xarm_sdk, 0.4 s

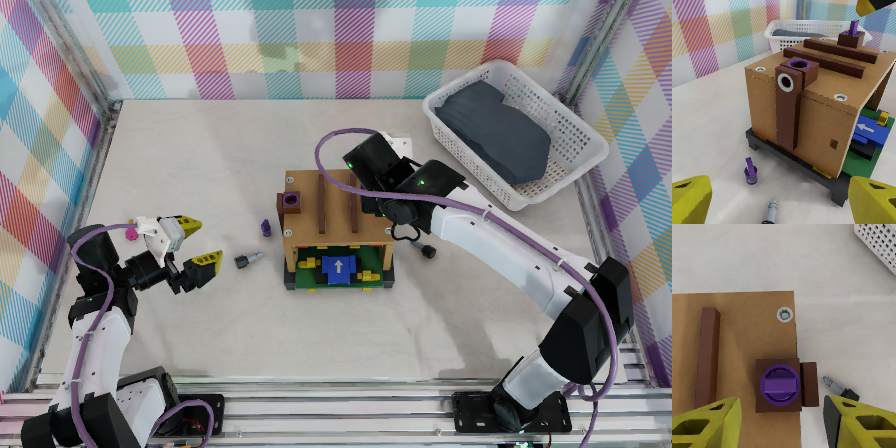R 331 -91 229, 63 0 -78, 0 -100 1, 41. L 260 226 189, 59 -78 -20, -80 -60 1, 69. Camera -159 -6 967, 50 1 -87, -1 -100 -1
right.set_servo_cartesian([331.3, -90.9, 228.7, 179.4, -38.7, 0.6])
right.set_gripper_position(371)
left.set_servo_cartesian([259.8, 226.3, 189.2, 177.2, -78.3, -50.3])
left.set_gripper_position(630)

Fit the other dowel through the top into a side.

right.set_servo_cartesian([301.2, -144.6, 213.1, 195.3, -37.5, 6.8])
right.set_gripper_position(632)
left.set_servo_cartesian([296.6, 202.1, 140.4, 176.9, -66.8, -39.0])
left.set_gripper_position(304)
